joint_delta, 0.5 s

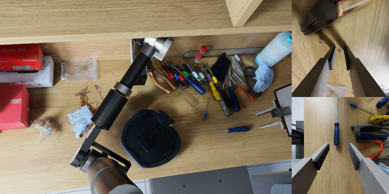R joints 124 -69 -135 -115 56 99 -25, 250 -93 87, 0 41 -91, 100 -1 0, 37. L joints -105 -80 126 -101 -14 103 54, 496 313 13, 10 0 -99, -99 4 -10, 16. Camera 103 406 804, 34 -14 -93, -12 -99 11

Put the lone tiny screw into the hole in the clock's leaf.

R500500500500500500500499 L501500500498502499500488
